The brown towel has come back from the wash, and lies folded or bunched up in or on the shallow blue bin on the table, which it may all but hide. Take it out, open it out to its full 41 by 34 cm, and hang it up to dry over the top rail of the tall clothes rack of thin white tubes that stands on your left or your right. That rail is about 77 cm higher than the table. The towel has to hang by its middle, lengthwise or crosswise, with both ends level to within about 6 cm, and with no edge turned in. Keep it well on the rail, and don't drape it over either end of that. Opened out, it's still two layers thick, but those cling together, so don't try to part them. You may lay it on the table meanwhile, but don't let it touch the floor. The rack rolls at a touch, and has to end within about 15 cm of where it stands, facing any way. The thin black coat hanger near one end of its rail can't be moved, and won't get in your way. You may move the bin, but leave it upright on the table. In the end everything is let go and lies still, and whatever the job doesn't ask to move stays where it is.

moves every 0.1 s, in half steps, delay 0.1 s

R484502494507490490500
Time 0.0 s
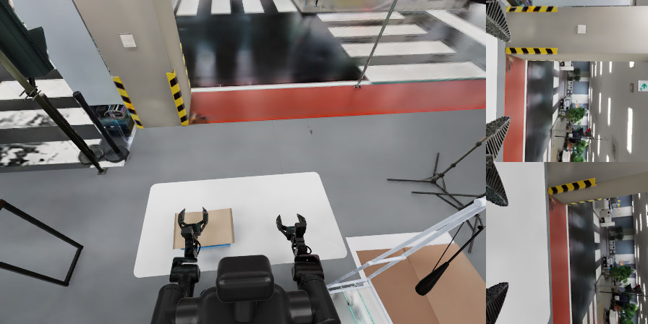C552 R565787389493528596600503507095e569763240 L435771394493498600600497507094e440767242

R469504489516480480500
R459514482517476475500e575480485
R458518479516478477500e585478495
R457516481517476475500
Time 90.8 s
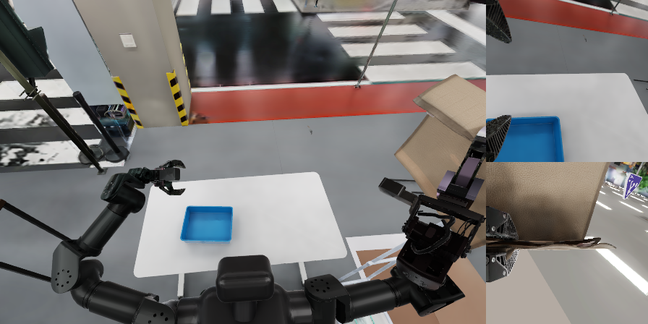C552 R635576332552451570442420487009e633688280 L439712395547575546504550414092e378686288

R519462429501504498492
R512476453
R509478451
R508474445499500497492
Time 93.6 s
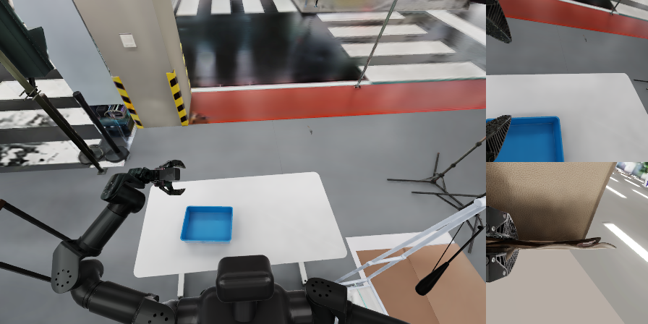C552 R664547265547444568434426485009e622661237 L439712395547575546504550414092e378686288

R573506503
R573512503
R573516506
R566518506
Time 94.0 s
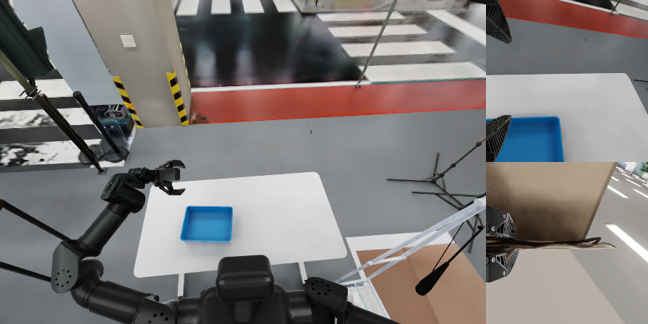C552 R679549266547444568434426485009e618657235 L439712395547575546504550414092e378686288

R559530506
R558540503
R540532501498500503492
R527542499498502506492
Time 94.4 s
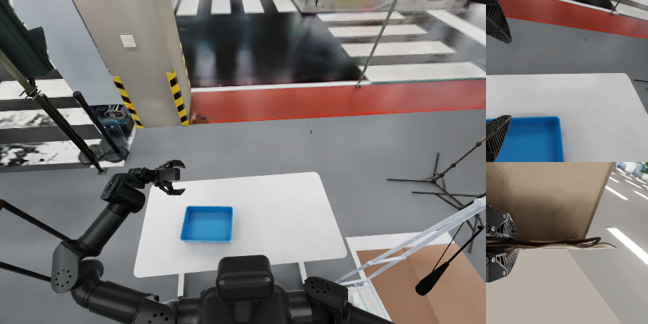C552 R690555266548446569436425486009e618656235 L439712395547575546504550414092e378686288

R517554500499502504492e551576510
R510546499
R499546494502498501492
R496560495499500504492
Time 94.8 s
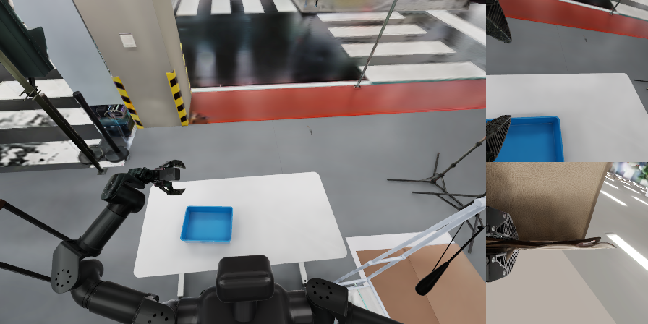C552 R693566267551448569438422488009e624667238 L439712395547575546504550414092e378686288

R494560494
R482556491502498501492
R476562489
R472562488504498501492
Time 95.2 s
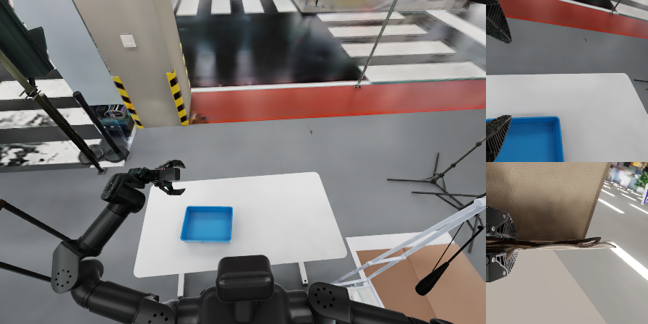C552 R691580267553452570441420489009e631678247 L439712395547575546504550414092e378686288

R466558487504500501492
R460556485
R460554485503500499492
R455550484
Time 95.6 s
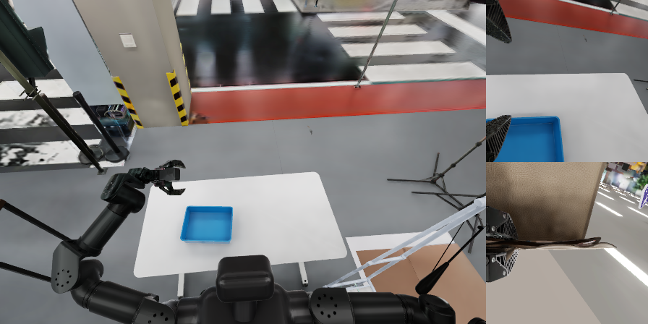C552 R685593266554453570443419489009e634684261 L439712395547575546504550414092e378686288

R448546484
R446542483
R443540484
R437548486e504576491
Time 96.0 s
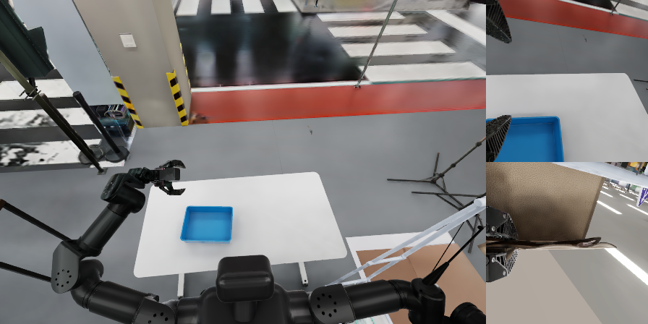C552 R676601263553451569442420487009e634687270 L439712395547575546504550414092e378686288

R424558485e502592479
R435550483e500580476
R426558477e497586469
R418564471497506501492e494592462
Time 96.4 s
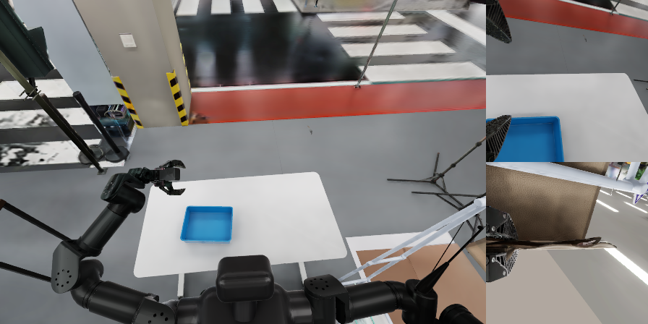C552 R670605263551451570443419485009e635695269 L439712395547575546504550414092e378686288

R415564472497506501492e490590462
R428566478497506498492e486582467
R448562487498506496492
R467552492
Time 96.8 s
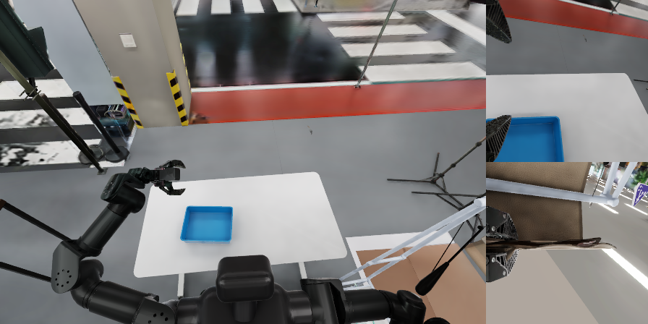C552 R655619259552451570442420487009e632712265 L439712395547575546504550414092e378686288

R477556494501502496492
R485566497501500491492e467586485
R493564496502500494492e460590478
R506570499501502496492
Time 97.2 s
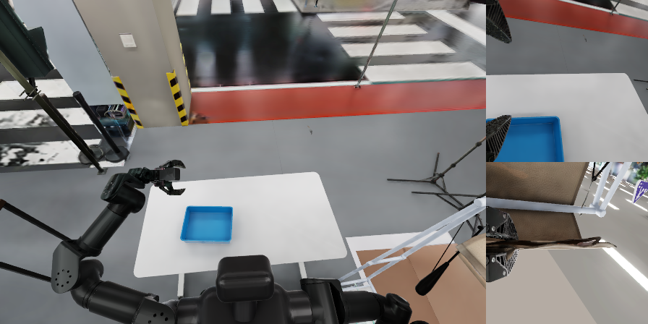C552 R651631258550447569438423486009e627725264 L439712395547575546504550414092e378686288

R508566503501502491492
R512560501503500492492e460562492
R513546502503498492492e462556482
R519542503499500494492
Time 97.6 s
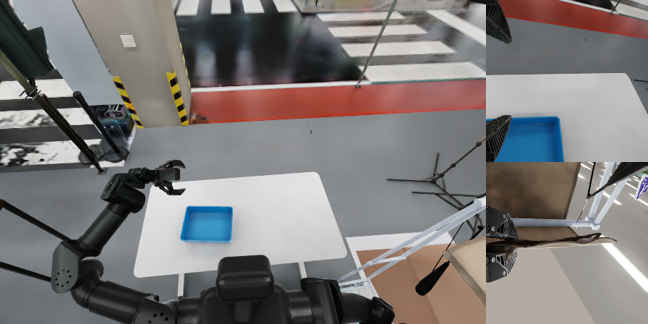C552 R652642258546442568432428485009e621737263 L439712395547575546504550414092e378686288

R518532502501500496492
R511524502501500496492
R508520503501500496492e484520492
R506516502e483518489
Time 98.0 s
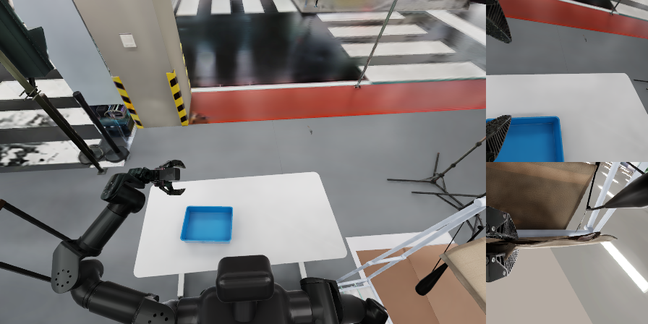C552 R654647259543440567429431485009e617741262 L439712395547575546504550414092e378686288

R511518502500500500492
R507514500501500496492
R507514500
R506512502
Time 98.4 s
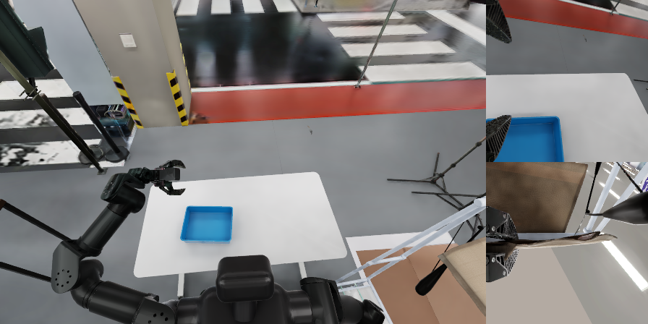C552 R656650259543440567428433485009e616743262 L439712395547575546504550414092e378686288

R502506501
hold
hold
hold
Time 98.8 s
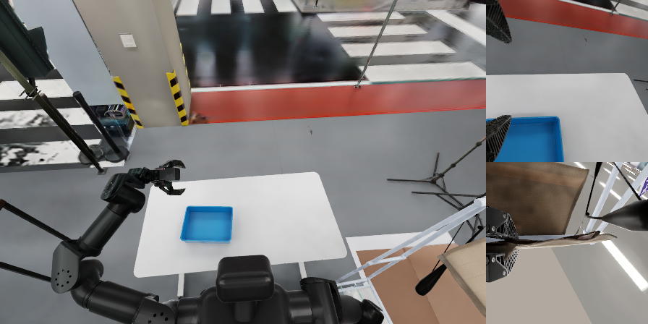C552 R656651259543439567428433485009e615743262 L439712395547575546504550414092e378686288

hold
hold
hold
hold
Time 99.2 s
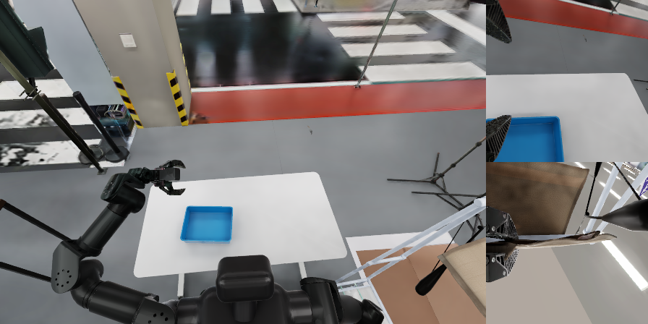C552 R656651259543439567428433485009e615743262 L439712395547575546504550414092e378686288

hold
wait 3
R501500498501500498519
R499502497501500498519
R498502496501500498540
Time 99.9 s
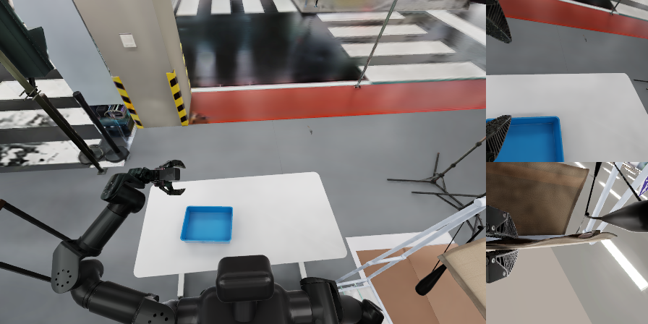C552 R656651259542439567428433485020e615743262 L439712395547575546504550414092e378686288

R498502496500500500534
R487524479500500500540
R477544463500500500527
R486540464501502503517
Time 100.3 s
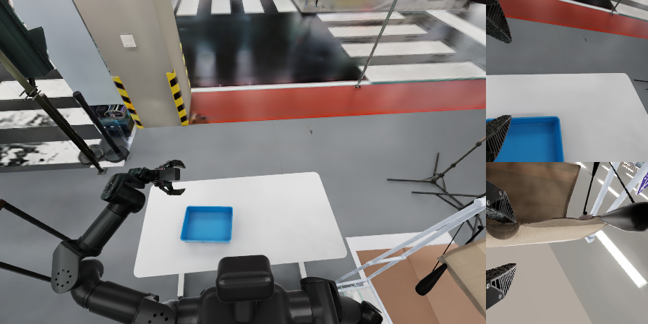C552 R653655256541439568427434484064e613745260 L439712395547575546504550414092e378686288

R479534464499502502520
R466536460500502500516
R469538457500504500512
R470526465500502500516
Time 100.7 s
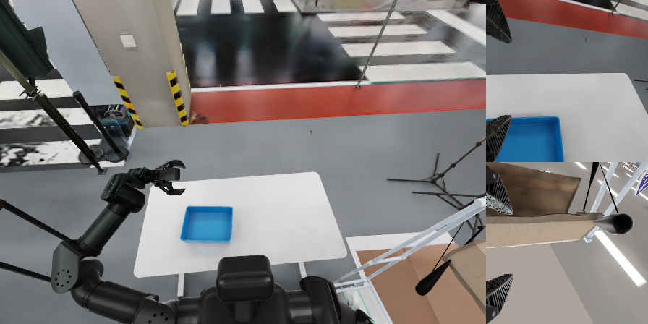C552 R647662248541438567427433484083e607750254 L439712395547575546504550414092e378686288

R473516472499502502512
R476512479499502502509
R480510484
R483508486
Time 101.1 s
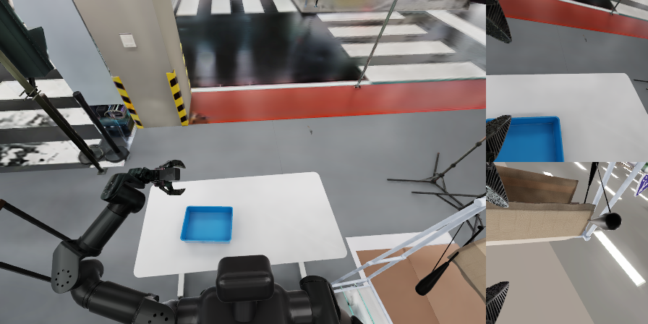C552 R642665244542439567428433484095e602753250 L439712395547575546504550414092e378686288

R486506488
R488504489
R488504489
R488504489
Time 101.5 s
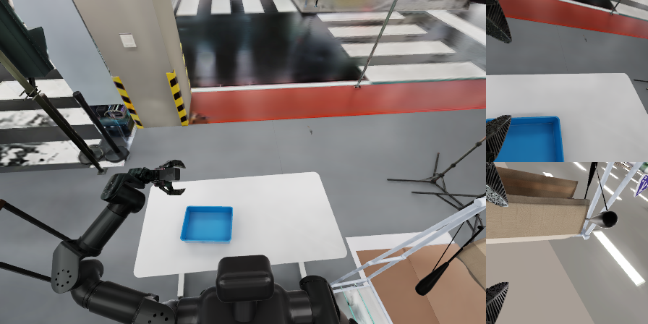C552 R640666242542439567428433484095e600754248 L439712395547575546504550414092e378686288

R488504489
R493502493
R498500496
hold
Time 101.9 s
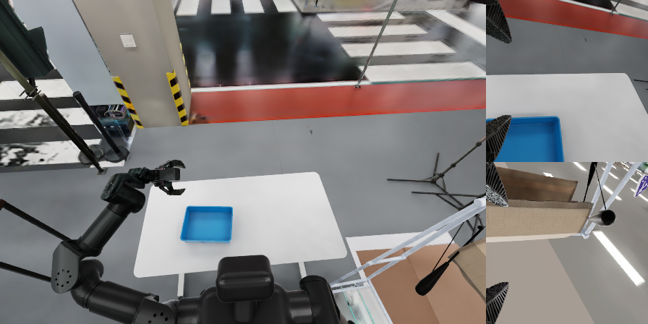C552 R638666241542439567428433484095e598754247 L439712395547575546504550414092e378686288

hold
hold
hold
hold
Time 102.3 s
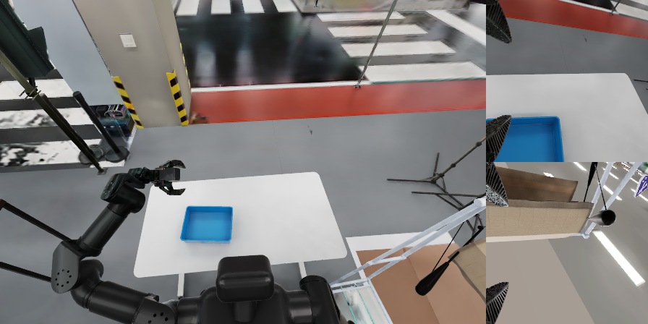C552 R638666241542439567428433485095e598754247 L439712395547575546504550414092e378686288

hold
hold
hold
hold
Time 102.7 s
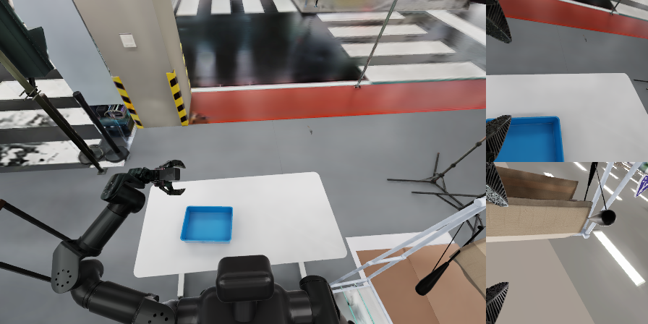C552 R638666241542439567428433485095e598754247 L439712395547575546504550414092e378686288

hold
hold
hold
hold
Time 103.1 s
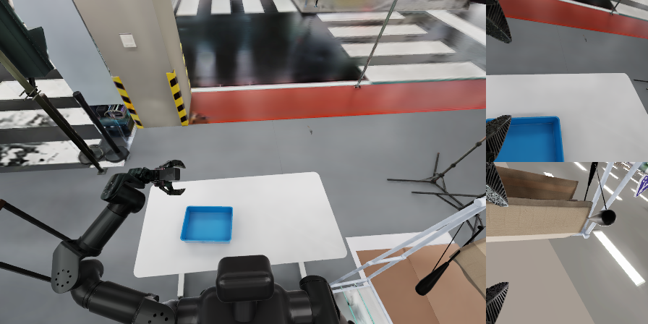C552 R638666241542439567428433485095e598754247 L439712395547575546504550414092e378686288

done
